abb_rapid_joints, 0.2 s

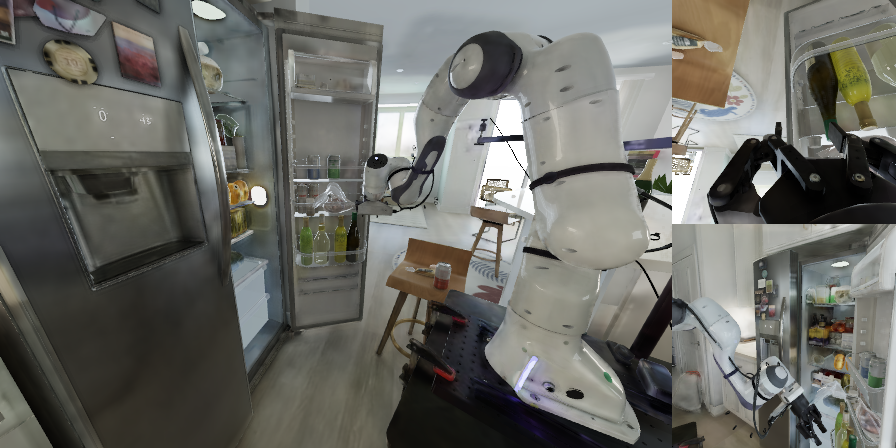R joints -3 19 -29 -122 -75 166 101, 577 -352 936, 32 -59 -74, 87 49 -1, 64. Camera 133 544 1203, 55 -77 -31, -81 -59 3
MoveAbsJ [-3.2,18.6,-29.4,-121.5,-75.0,166.0,100.5], vmax, fine, tool0;
g_MoveTo 63.6;

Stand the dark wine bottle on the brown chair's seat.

MoveAbsJ [-4.9,19.6,-26.9,-118.6,-70.4,167.7,92.0], vmax, fine, tool0;
g_MoveTo 57.1;
